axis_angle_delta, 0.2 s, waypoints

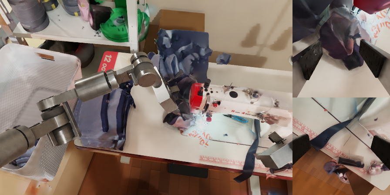R 414 -425 112, 31 2 -95, 59 -78 18, 94. L 565 -72 76, 6 -43 -90, -90 -42 14, 58. Camera 66 -30 930, 52 8 -85, 15 -99 0

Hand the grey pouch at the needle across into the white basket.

right rotation: 0.72 0.00 0.69 0.1
left position: 0.0 -0.6 -1.2; rotation: -0.20 0.34 0.92 0.9; gripper: 5.8
